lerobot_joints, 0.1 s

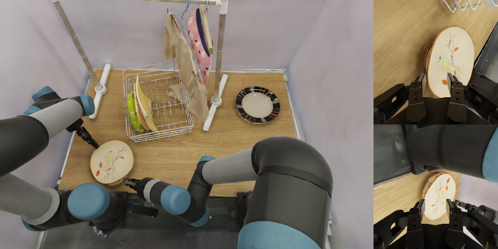R joints -113 -80 146 -203 -93 -102, 78 188 145, 33 66 -68, 8 70 71, 38. L joints -168 -85 130 -103 -113 61, 266 399 78, -39 -48 -78, -55 -56 62, 38. Camera -118 -35 981, 47 2 -88, 1 -100 -1
{"right_j1.pos": -113.3, "right_j2.pos": -79.7, "right_j3.pos": 145.6, "right_j4.pos": -203.0, "right_j5.pos": -92.5, "right_j6.pos": -102.0, "right_grip.pos": 45, "left_j1.pos": -168.4, "left_j2.pos": -85.3, "left_j3.pos": 130.2, "left_j4.pos": -103.3, "left_j5.pos": -112.9, "left_j6.pos": 61.1, "left_grip.pos": 45}

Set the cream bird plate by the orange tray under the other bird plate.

{"right_j1.pos": -113.3, "right_j2.pos": -79.7, "right_j3.pos": 145.6, "right_j4.pos": -203.0, "right_j5.pos": -92.5, "right_j6.pos": -102.0, "right_grip.pos": 45, "left_j1.pos": -168.1, "left_j2.pos": -86.9, "left_j3.pos": 128.5, "left_j4.pos": -100.4, "left_j5.pos": -112.7, "left_j6.pos": 61.3, "left_grip.pos": 45}
